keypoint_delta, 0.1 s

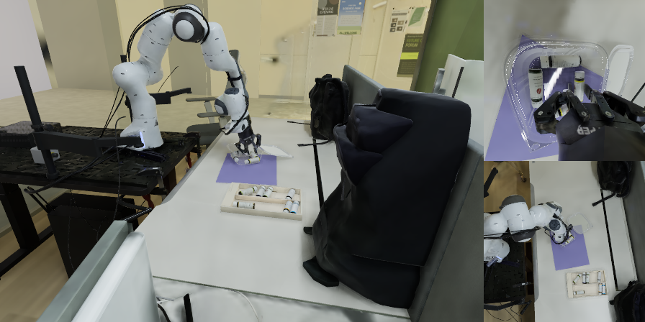R 54 547 1305, 29 95 11, 90 -31 32, 31. Camera 570, 0 41 91, 100 0 0

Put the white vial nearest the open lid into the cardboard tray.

R495502497495502497501499504
